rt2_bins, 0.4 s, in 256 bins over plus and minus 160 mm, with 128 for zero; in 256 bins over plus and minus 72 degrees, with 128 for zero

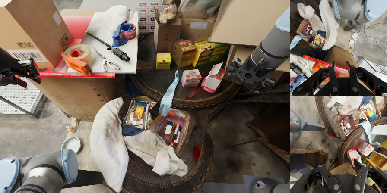R 384 -330 275, 14 -13 -98, 70 71 1, 87. L 281 423 378, 19 6 -98, -41 91 -3, 43. Camera 35 6 739, 51 7 -86, 8 -100 -3

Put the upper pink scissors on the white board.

1 128 128 128 128 128 128 0 128 128 128 128 128 128 132
